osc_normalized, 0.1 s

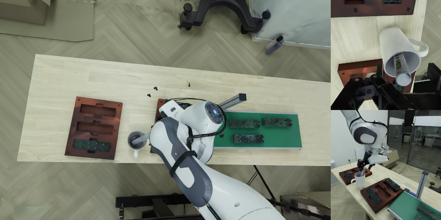R 513 105 190, -11 38 -92, -98 13 17, 70. Camera 454 204 1004, 20 -18 -96, -3 -98 18

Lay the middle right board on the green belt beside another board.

[0.002, -0.008, 0.018, 0.000, 0.000, 0.000, -0.59]
